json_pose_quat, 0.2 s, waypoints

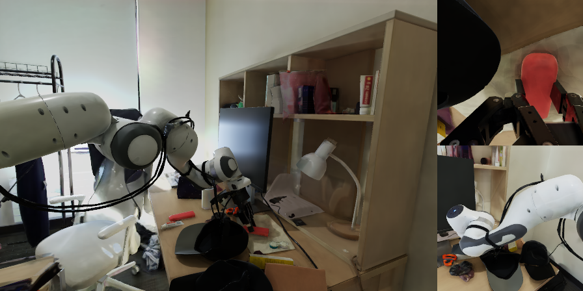R 795 111 23, 19 -40 -90, 81 58 -9, 35. Camera 225 -489 483, 55 82 -15, 83 -55 2
{"arm": {"position": [0.795, 0.111, 0.023], "rotation": [0.179, 0.438, 0.870, -0.140], "gripper": 0.035}}

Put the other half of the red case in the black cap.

{"arm": {"position": [0.793, 0.111, 0.026], "rotation": [0.177, 0.439, 0.869, -0.142], "gripper": 0.000}}
